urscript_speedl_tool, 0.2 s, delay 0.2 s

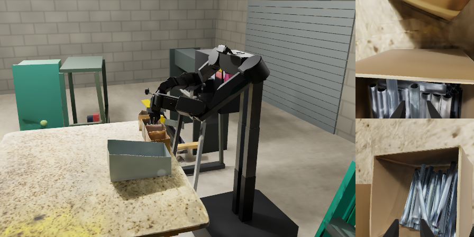R -175 686 2066, -50 74 -45, 9 56 82, 19. L -158 725 1903, -25 96 14, 94 21 26, 18. Camera 817, 0 34 94, 100 0 0

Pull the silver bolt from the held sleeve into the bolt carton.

speedl(in_tool([0.000, -0.002, -0.001, 0.00, 0.00, 0.00]), a=5) # right
rq_move(203) # right
speedl(in_tool([0.002, -0.004, -0.009, 0.01, 0.03, 0.00]), a=5) # left
rq_move(209) # left
